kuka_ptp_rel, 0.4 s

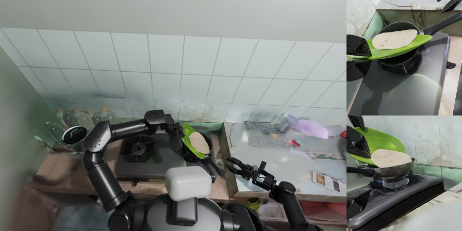R joints 25 -66 -17 -90 -148 59 0, 400 -310 279, 55 78 -30, -28 -17 -95, 59. L joints 54 142 67 -107 12 -6 -57, 480 14 427, 26 -32 -91, -24 89 -39, 4. Camera -89 49 1310, 64 3 -76, 7 -100 3

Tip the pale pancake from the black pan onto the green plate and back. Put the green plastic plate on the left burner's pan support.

R: GRIP(59.7)
L: PTP_REL {A1 -0.74, A2 6.71, A3 1.32, A4 6.46, A5 3.22, A6 -0.71, A7 -5.50}
L: GRIP(0.0)
